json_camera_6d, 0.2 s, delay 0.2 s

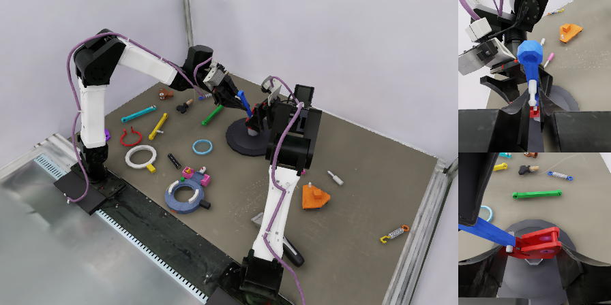R 86 -122 1040, -77 -25 59, 60 -58 54, 70. L 49 -149 952, 83 48 -28, -53 83 -17, 11. Camera 776, -1 -68 -73
{"right": {"position": [0.086, -0.122, 1.040], "rotation": [-0.209, -0.774, -0.598, 0.604, -0.583, 0.544], "gripper": 0.070}, "left": {"position": [0.049, -0.149, 0.952], "rotation": [-0.150, -0.291, -0.945, -0.531, 0.830, -0.171], "gripper": 0.011}}

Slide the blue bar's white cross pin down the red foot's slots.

{"right": {"position": [0.086, -0.122, 1.040], "rotation": [-0.207, -0.775, -0.597, 0.604, -0.582, 0.545], "gripper": 0.029}, "left": {"position": [0.050, -0.146, 0.959], "rotation": [-0.143, -0.292, -0.946, -0.525, 0.832, -0.178], "gripper": 0.000}}
